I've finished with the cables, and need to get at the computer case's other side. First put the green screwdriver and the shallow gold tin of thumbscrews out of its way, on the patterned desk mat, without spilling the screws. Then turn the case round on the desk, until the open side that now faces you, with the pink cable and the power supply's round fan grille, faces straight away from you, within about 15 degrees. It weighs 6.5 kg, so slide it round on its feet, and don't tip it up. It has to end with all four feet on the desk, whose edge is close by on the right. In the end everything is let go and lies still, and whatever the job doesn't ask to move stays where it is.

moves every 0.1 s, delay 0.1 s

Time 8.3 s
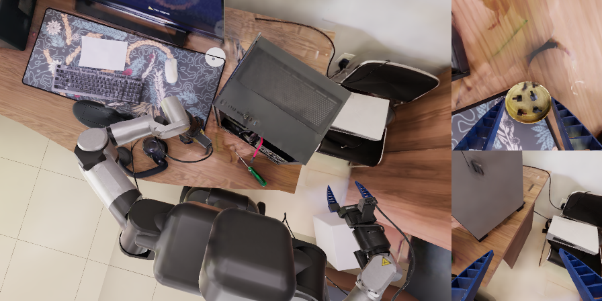C587 R615716227488557581599498516103e580674120 L466761285514598489438500421069e407668260

L473499538
L479503530
L485506522
L494509510
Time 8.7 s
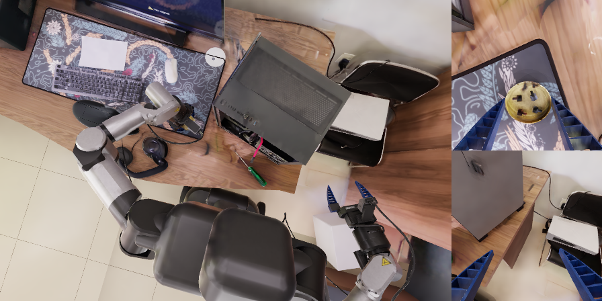C587 R615716227488557581599498516103e580674120 L457762297514599489439500421069e407667260

L498510504
L501508500
L499506499
L499503500
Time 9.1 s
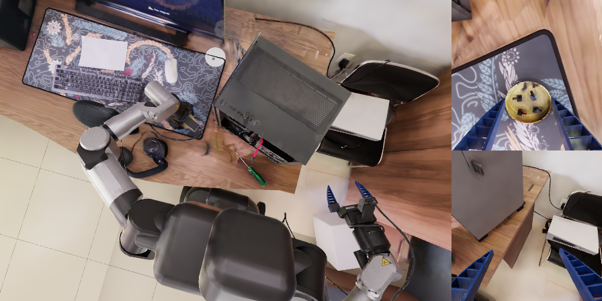C587 R615716227488557581599498516103e580674120 L457765299514598490439500420069e408669261

L499502500
hold
hold
hold
L500501500500500500514
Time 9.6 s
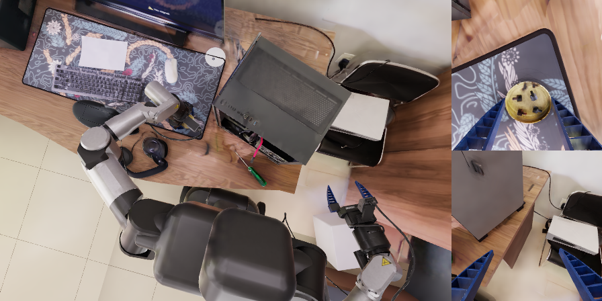C587 R615716227488557581599498516103e580674120 L457765299514598490439500421069e408669261

L500501499500500500512
L500500500500500500508
hold
hold
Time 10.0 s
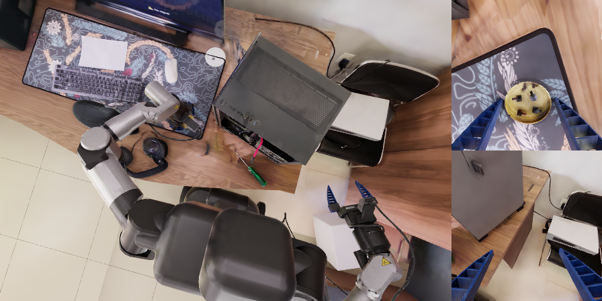C587 R615716227488557581599498516103e580674120 L457765299514598490439500421080e408669260

hold
L500494500
L500489500
L506481490501499500500
L511476480501498500500
L519479461501497500500
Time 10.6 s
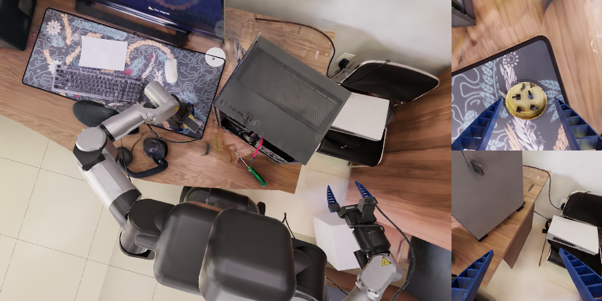C587 R615716227488557581599498516103e580674120 L459759294514599490441500419080e406666259

L524484448501494501500
L529487438500495501500
L528488437500495501500
L530489438500495501500
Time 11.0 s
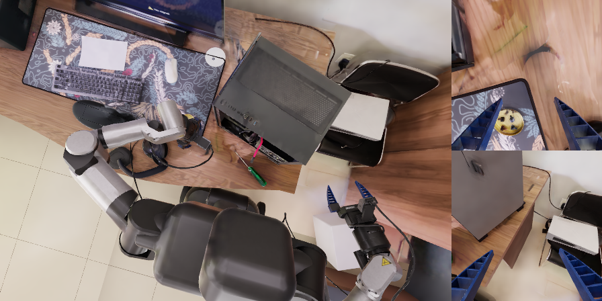C587 R615716227488557581599498516103e580674120 L470753272513599493450501413080e403664258

L532489439500496500500
L540492448500497499500
L545496456500497499500
L551498461499497498500
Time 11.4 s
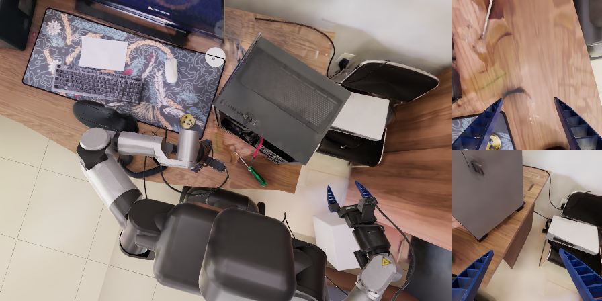C587 R615716227488557581599498516103e580674120 L485750251513599495457501410080e413672261

L553500463499498497500e556525517
L553501466499497497500e559518514
L550501468499497498500
L538500476
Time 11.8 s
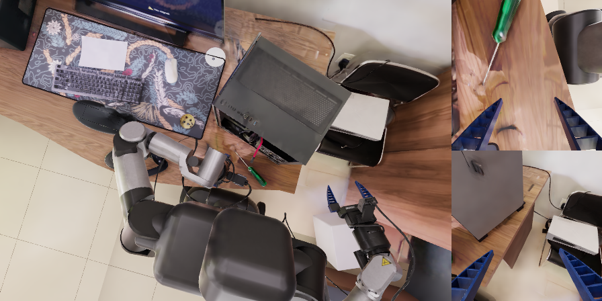C587 R615716227488557581599498516103e580674120 L506750236517598493463500407080e433682266

L526500484500499499500
L512501494e518494505
L503501498e508491506
L499500502
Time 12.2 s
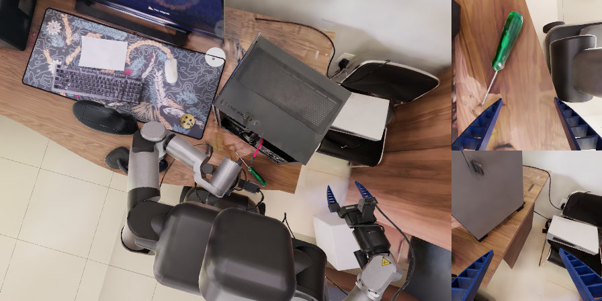C587 R615716227488557581599498516103e580674120 L513750232519598494463501407080e443684267

hold
hold
hold
L506502498501502502476
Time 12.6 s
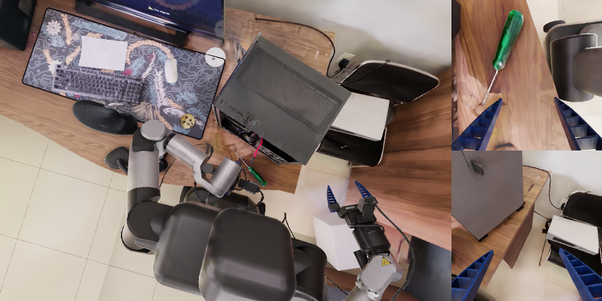C587 R615716227488557581599498516103e580674120 L513750232518598494463501407080e446683268

L513504496501504503476
L526506492502508505486e546490503
L534509491503511507500e561485501
L538510496504515505500
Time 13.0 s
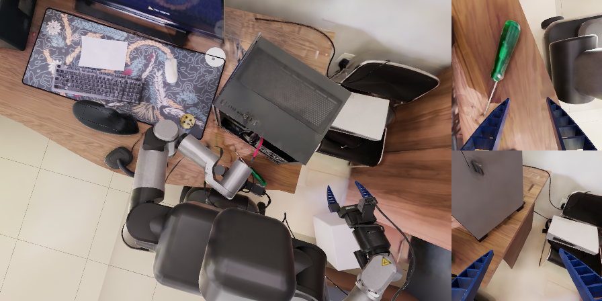C587 R615716227488557581599498516103e580674120 L522752229511599494454500411057e458681267

L536511502504517504500
L531512507503517503500e538483494
L528513509502518502500e533480495
L519516511502514502500
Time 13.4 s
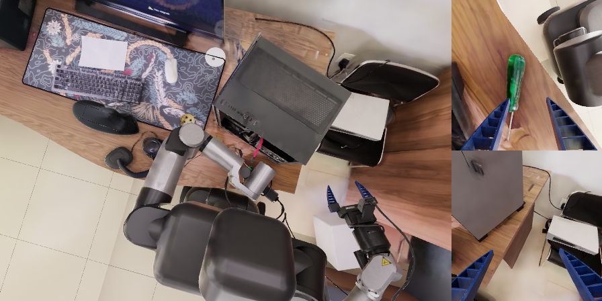C587 R615716227488557581599498516103e580674120 L535758231505600496433501426057e475676265

L508510505501505501500
L501503500
hold
hold
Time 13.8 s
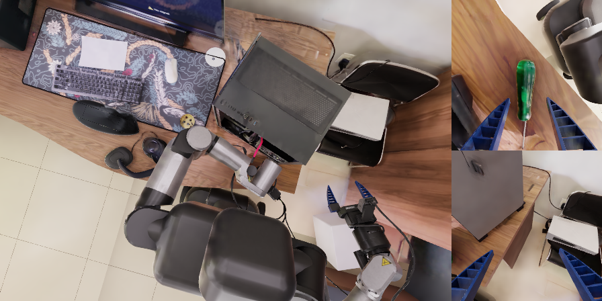C587 R615716227488557581599498516103e580674120 L537760233504600497430501429057e479674264

L501503500501503498500
L502506501503505496500
L501511501503505495500e499494503
L501513501503505495500e500494503
L499509504503503498500
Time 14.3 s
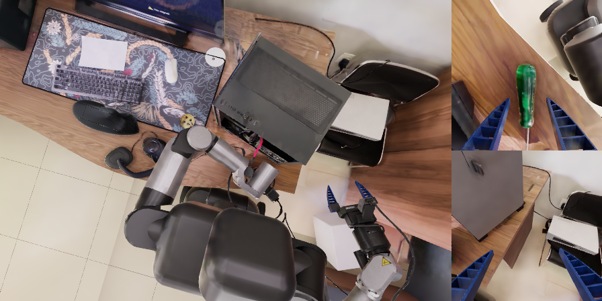C587 R615716227488557581599498516103e580674120 L539764233511599500425508434057e478674264

L499506501
L500503500
hold
hold
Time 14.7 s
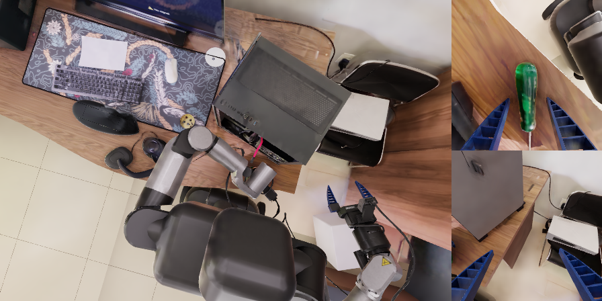C587 R615716227488557581599498516103e580674120 L538765233511599501425509434057e478674264

hold
L500500499500500500460
L500500499500500500460
L500500499500501500467
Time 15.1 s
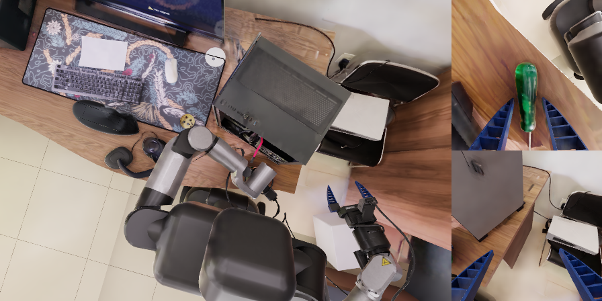C587 R615716227488557581599498516103e580674120 L538765233511599501425509434024e478674264

L500500499500501500486
L500500500500500500487
L500500500500500500487
L499497498
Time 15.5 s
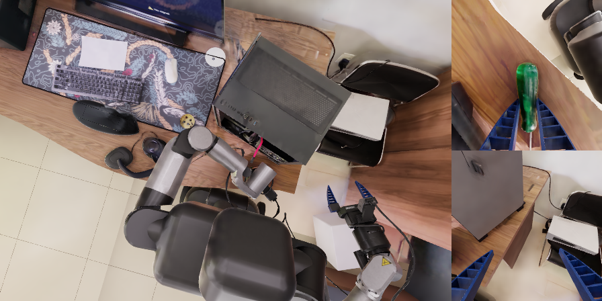C587 R615716227488557581599498516103e580674120 L538765233511599501425509434024e478673264

L498493497
L497486496
L496481495
L497483495e503482505
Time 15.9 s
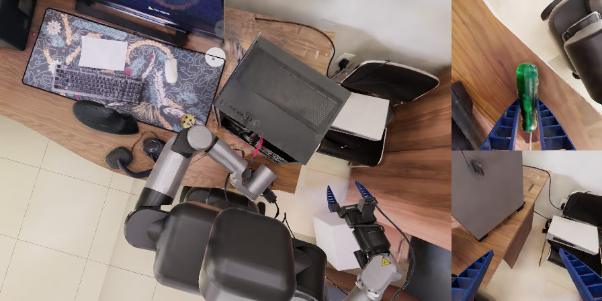C587 R615716227488557581599498516103e580674120 L537761231511599501425509435024e478671265

L498488498e504482504
L499494502
L500498501
hold
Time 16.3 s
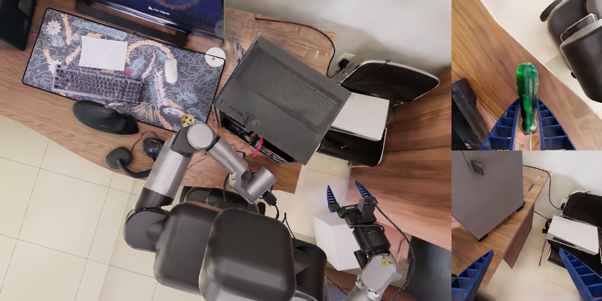C587 R615716227488557581599498516103e580674120 L536758230511599501425509435024e479667266

hold
L495498497500495500490
L490496494500489500490
L477495494500483500490
L467493494499478501490e486492509
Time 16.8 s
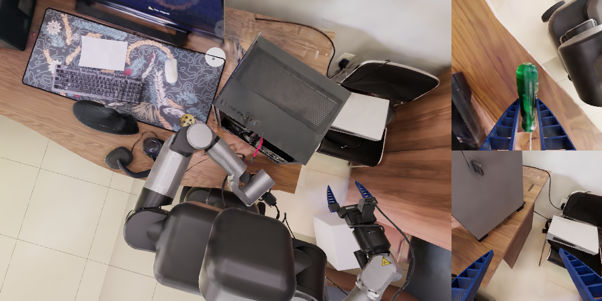C587 R615716227488557581599498516103e580674120 L532756228511599503436509423024e476667268

L455494503497480502490e473487515
L450494514497484502490
L445495523497485502490
L444496524497488502490
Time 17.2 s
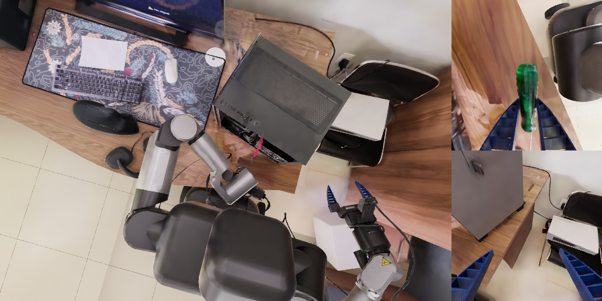C587 R615716227488557581599498516103e580674120 L512754232508600500458504409024e461662273

L442497531498491501490
L441497534499494500490
L440497537500494500490
L441497537500495500490
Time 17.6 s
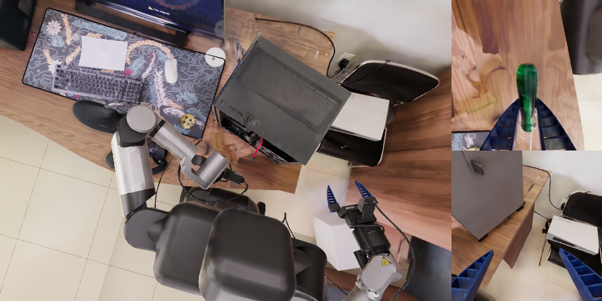C587 R615716227488557581599498516103e580674120 L489753246508600499467502406024e433655273

L445498542501494501490e430482474
L448498545502492501490e439485470
L454498552503490499490
L458498557503490499490
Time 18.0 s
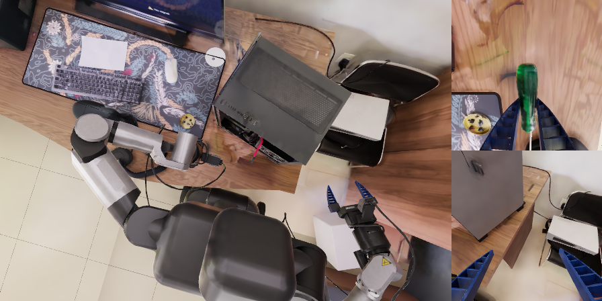C587 R615716227488557581599498516103e580674120 L468752264508600502475504403024e409647265

L459499560504491500490
L459499559504491500490
L469500560503488500490e492502493
L479502562502486500490e502511503
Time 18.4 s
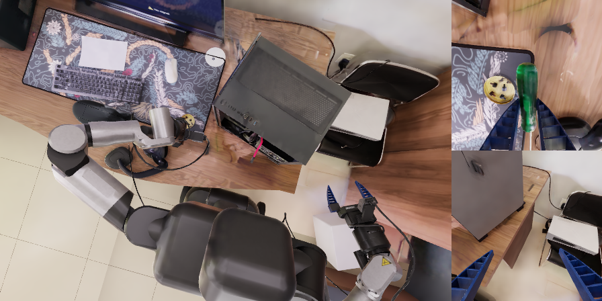C587 R615716227488557581599498516103e580674120 L453752288507599507488508401024e403644260

L495506563501485499490
L502508564501484500490
L507510558501486500490
L507511552501488500490
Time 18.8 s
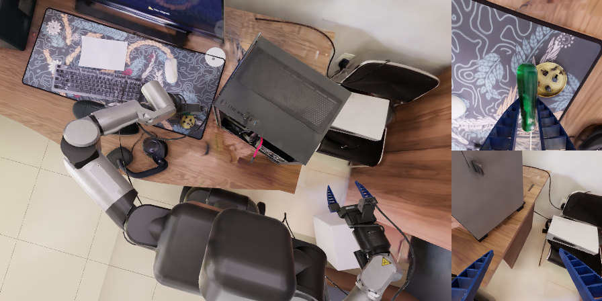C587 R615716227488557581599498516103e580674120 L452755312506599510509509401024e409651265

L504515535500493500490
L502518521500497500490e517523506
L499517509e509519502
L499514504
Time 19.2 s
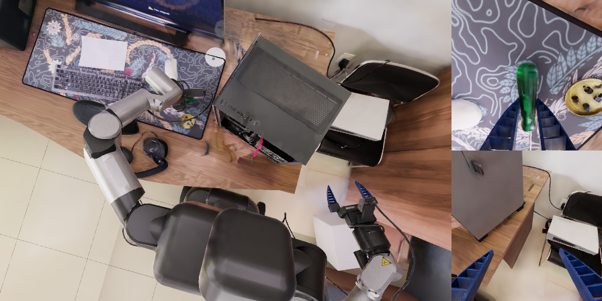C587 R615716227488557581599498516103e580674120 L454762322505599510515509402024e418658269

L500508503
L501505501
L500502501
hold
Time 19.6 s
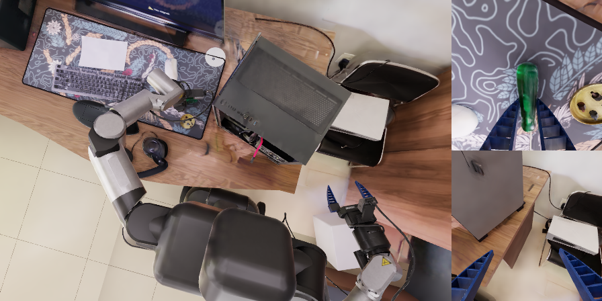C587 R615716227488557581599498516103e580674120 L454764323505599510515509402024e419661269

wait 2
R500500500500500500460 L499501501500499500535
R500500500500500500460 L499501501500499500535
R500500500500500500460 L500500501500500500525
R500500500500500500460 L500499501500500500506
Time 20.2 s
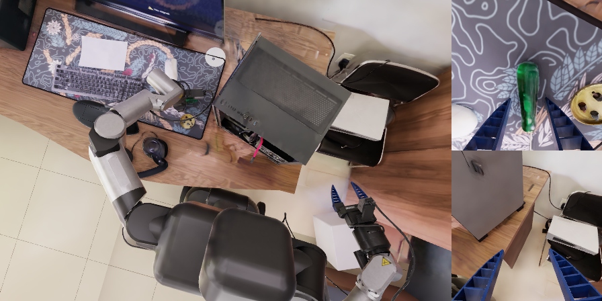C587 R615716227488557581599498516058e580674120 L453764323505599510516509402057e419661269

R500500500500500500460
R500500500500500500460
R500500500500500500474
R500500500500500500492
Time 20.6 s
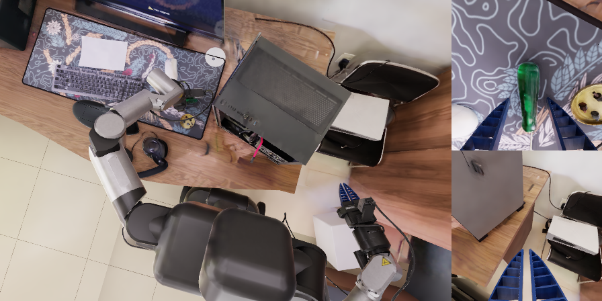C587 R615716227488557581599498516000e580674120 L453764323505599510516509402057e419661269

hold
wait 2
L501491500
L501482500
R499498504500500503500 L501465500500497497500
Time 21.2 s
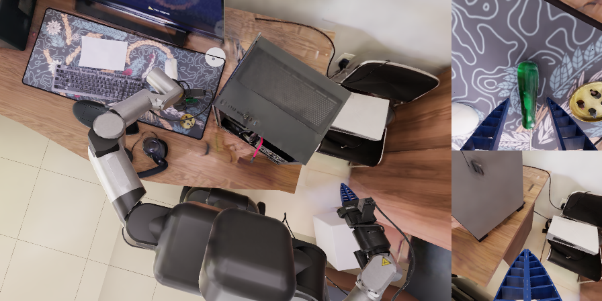C587 R615716227488557581599498516000e581674121 L453761323505599509516509402057e417658268

R499496508500501506500 L500454499500493494500
R498491516499501512500 L499445498499482486500
R497488522499502517500 L500442494497474479500
R497485529499502521500 L498444492496471475500
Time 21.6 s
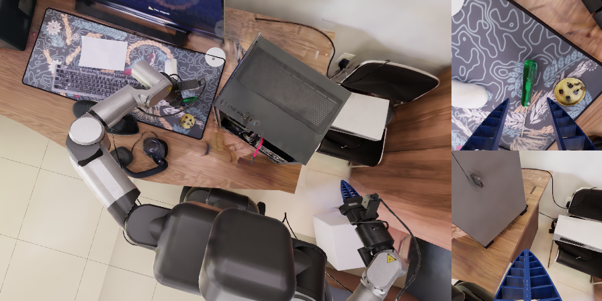C587 R614713232481555581598515513000e588673125 L454740321522597510540500408057e407648262

R495483532499502524500 L500448488496471473500e459481462
R496482533499502524500 L500452485496473471500e462482457
R496482533499502525500 L501455483496475470500
R496482534499502525500 L502460480493477468500
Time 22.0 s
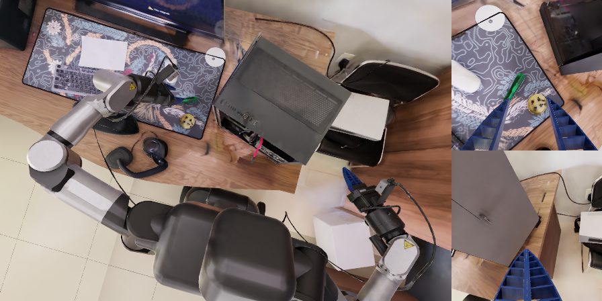C587 R612705245465546582586550509000e600673134 L456718316556581519566471431057e393639248

R497482534499502525500 L504467479492482470500
R498490520500501514500 L501480486494487480500
R498490520500502514500 L504482485493490480500
R498493514499502511500 L506485488495493484500
